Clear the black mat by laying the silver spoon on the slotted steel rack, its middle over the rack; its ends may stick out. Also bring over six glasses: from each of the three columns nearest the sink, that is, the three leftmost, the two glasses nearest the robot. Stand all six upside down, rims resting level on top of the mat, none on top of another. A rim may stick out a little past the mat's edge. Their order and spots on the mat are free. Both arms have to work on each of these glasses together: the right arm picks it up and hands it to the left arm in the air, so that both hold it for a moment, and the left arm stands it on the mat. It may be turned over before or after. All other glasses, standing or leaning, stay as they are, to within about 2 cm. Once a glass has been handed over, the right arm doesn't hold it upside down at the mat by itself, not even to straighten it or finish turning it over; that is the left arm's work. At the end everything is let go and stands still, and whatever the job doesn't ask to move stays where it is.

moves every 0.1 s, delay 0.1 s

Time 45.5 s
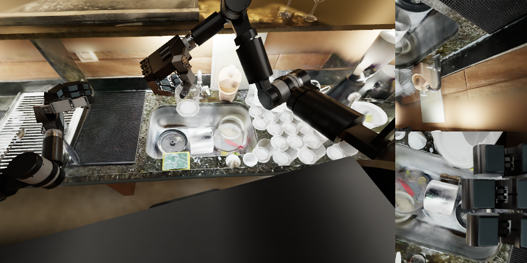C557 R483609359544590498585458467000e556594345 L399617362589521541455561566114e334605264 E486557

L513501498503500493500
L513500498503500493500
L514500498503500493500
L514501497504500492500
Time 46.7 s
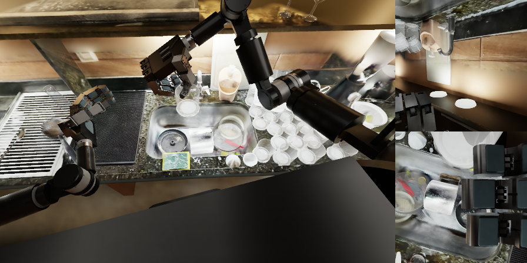C557 R483609359544590498585458467000e556594345 L416618359590483541477561576114e353621263 E486557

L513501498503501493500
L513500498503503493500
L514500498503505492500
L513501498503505493500
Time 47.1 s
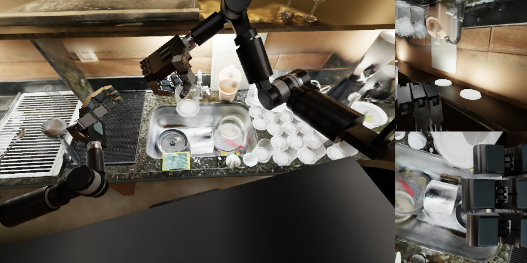C557 R483609359544590498585458467000e556594345 L421618359588471537486559579114e358624263 E486557

L513501498502506493500
L514500498502507493500
L512500498502507494500
L512501498502507493500
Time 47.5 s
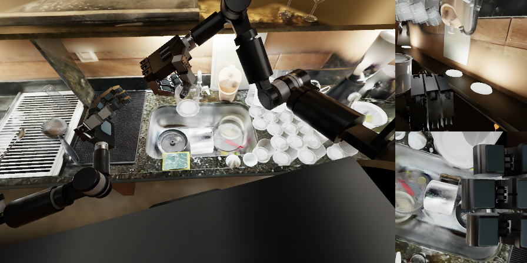C557 R483609359544590498585458467000e556594345 L427618358587459528500557582114e360625263 E486557

L513501498502507492500
L512501498502506493500
L513500498502506493500
L514500498501507492500
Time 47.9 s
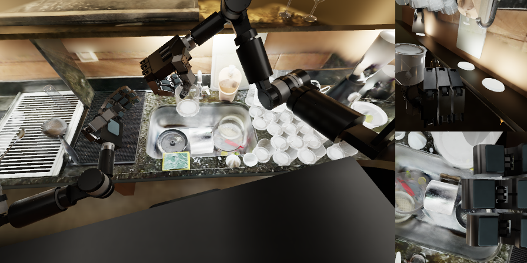C557 R483609359544590498585458467000e556594345 L432618357584448518515553583114e361626263 E486557

L513500498501507493500
L512501498501507493500
L513501497501507492500
L513500498501506493500
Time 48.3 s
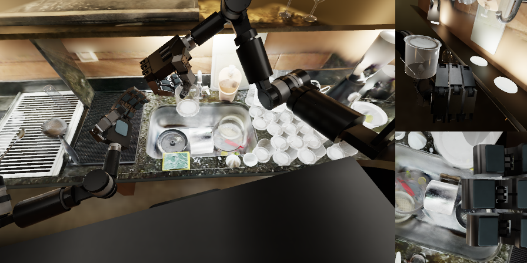C557 R483609359544590498585458467000e556594345 L437619356578438508530549582114e363626263 E486557

L513500498500506493500
L514501498500507492500
L513501498500507493500
L513501498500507493500
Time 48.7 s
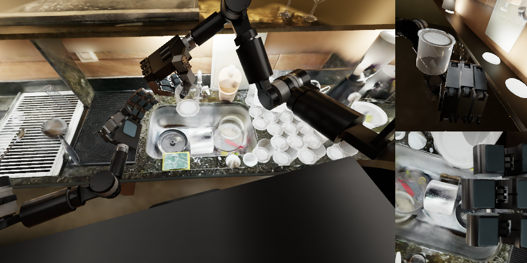C557 R483609359544590498585458467000e556594345 L443619355571429500544544578114e366627263 E486557

L513502497500507492500
L512502498500506493500
L513502498499506493500
L514502498499507492500
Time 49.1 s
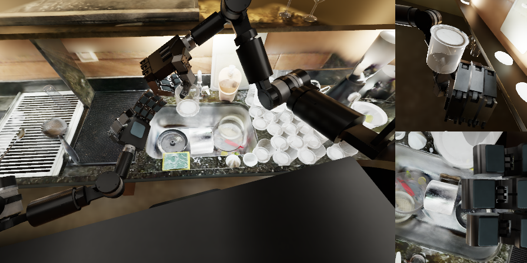C557 R483609359544590498585458467000e556594345 L448620354562421494556539573114e369628264 E486557

L512502498499507493500
L512502498499507493500
L513503498498507492500
L513503497498506493500
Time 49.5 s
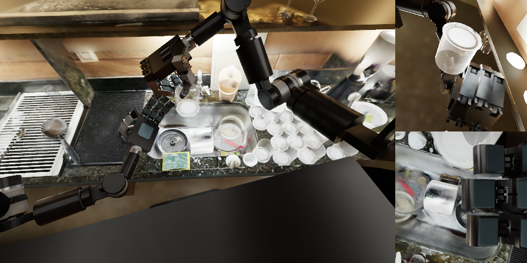C557 R483609359544590498585458467000e556594345 L453621353550414490568532566114e372629264 E486557

L512503497498506493500
L513504498498507492500
L513504498498507493500
L513504498498507494500
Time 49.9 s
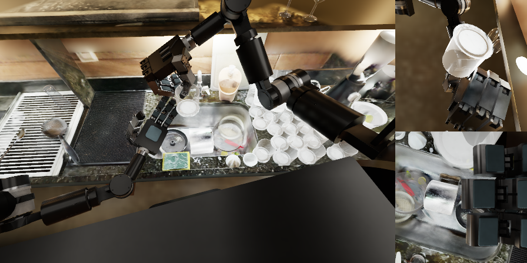C557 R483609359544590498585458467000e556594345 L458623352539408488578525558114e376629265 E486557

L513504498498507493500
L512504497498506493500
L512504497497507493500
L513504498497507493500
